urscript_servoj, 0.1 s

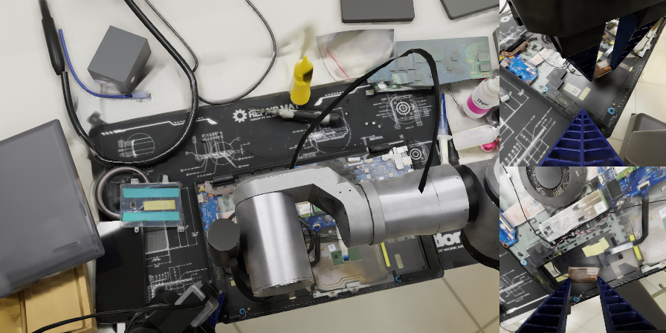R joints -73 -35 67 -105 -72 88 28, 291 -25 37, 1 1 -100, -56 -83 -1, 37. L joints 5 28 -18 -130 47 63 125, 286 42 26, 37 -68 -63, -88 -47 -1, 0. Camera 208 20 933, 28 -9 -96, -31 -95 0
servoj([-1.2739, -0.6068, 1.1628, -1.8283, -1.2554, 1.5408, 0.4847]) # right
rq_move(163) # right
servoj([0.0959, 0.4877, -0.3077, -2.2771, 0.8209, 1.0982, 2.1762]) # left
rq_move(255) # left

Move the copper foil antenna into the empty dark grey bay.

servoj([-1.2776, -0.5710, 1.1789, -1.8026, -1.2413, 1.5428, 0.4961]) # right
rq_move(175) # right
